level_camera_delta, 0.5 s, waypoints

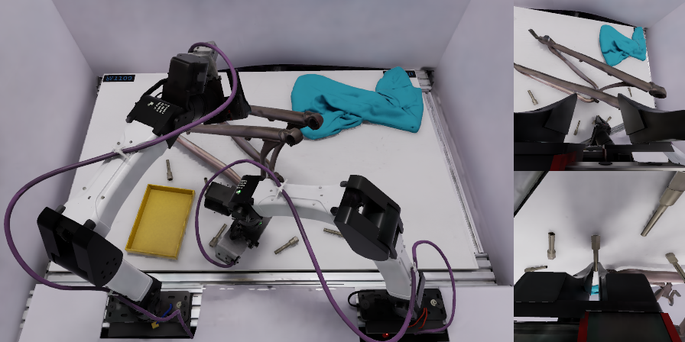R -11 908 384, 3 99 10, -86 -3 50, 9. L -76 658 555, 37 58 73, 91 -38 -17, 86. Camera 953, -2 86 51, 100 2 0

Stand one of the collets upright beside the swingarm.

R501527496499500496497 L500500500
